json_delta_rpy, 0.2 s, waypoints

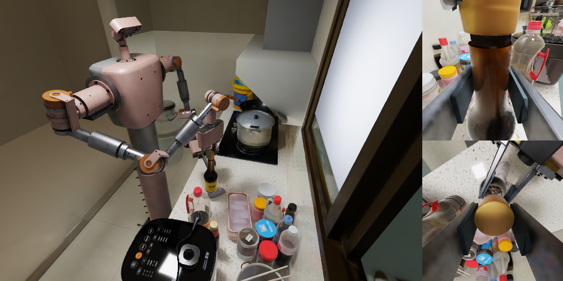R 455 -88 301, 0 1 -100, 37 93 1, 33. L 451 -84 237, 61 -77 -18, -79 -62 0, 32. Camera 718 -812 907, -28 78 -56, 94 34 0

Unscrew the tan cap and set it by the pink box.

{"right": {"position": {"x": -0.1, "y": -0.9, "z": 19.4}, "rotation": {"roll": 0.0, "pitch": 0.0, "yaw": 1.9}, "grip": 0.00}, "left": {"position": {"x": 0.5, "y": -0.1, "z": 3.2}, "rotation": {"roll": -0.7, "pitch": -0.1, "yaw": -0.1}, "grip": 0.00}}
